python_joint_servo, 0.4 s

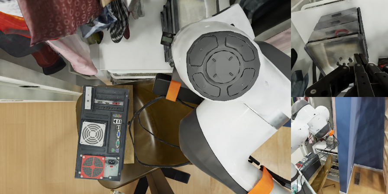R joints -53 51 87 -124 -81 119 65, 565 237 206, 37 -2 -93, -16 98 -9, 5. Camera 372 317 731, 5 -7 -100, 37 -93 8
arm.servo_j([-0.917, 0.888, 1.527, -2.164, -1.422, 2.085, 1.133])
arm.gripper.move(0.005)

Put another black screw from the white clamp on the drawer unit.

arm.servo_j([-0.881, 0.895, 1.448, -2.066, -1.440, 2.085, 1.049])
arm.gripper.move(0.000)
